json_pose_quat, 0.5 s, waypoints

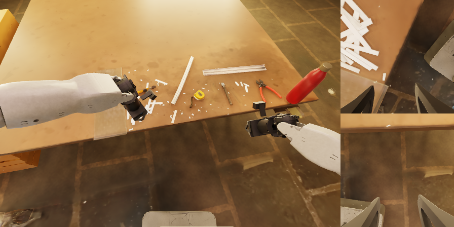R 505 -310 123, 43 8 -90, 17 -98 0, 46. L 559 206 140, 7 -10 -99, -82 -58 0, 50. Base. Head 0 58. Camera 159 63 809, 52 0 -85, 0 -100 0
{"right": {"position": [0.505, -0.310, 0.123], "rotation": [0.020, -0.971, -0.085, -0.221], "gripper": 0.046}, "left": {"position": [0.559, 0.206, 0.140], "rotation": [0.029, 0.886, -0.459, 0.055], "gripper": 0.050}, "base": [0.000, 0.000, 0.000], "head": [0.000, 1.007]}

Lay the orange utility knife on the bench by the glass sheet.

{"right": {"rotation": [0.020, -0.971, -0.085, -0.220], "gripper": 0.045}, "left": {"rotation": [0.030, 0.886, -0.459, 0.056], "gripper": 0.049}, "base": [0.023, 0.006, -0.005], "head": [0.000, 1.009]}
